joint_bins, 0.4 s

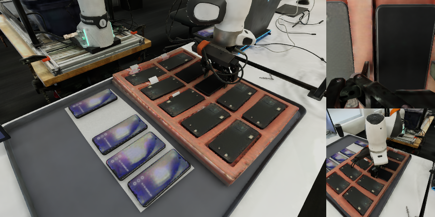R joints -21 41 31 -109 -32 142 -55, 613 106 37, 0 1 -100, -100 8 0, 87. Camera 858 -480 466, -47 54 -69, 74 67 2

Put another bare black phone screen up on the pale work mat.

128 129 127 128 126 130 129 137
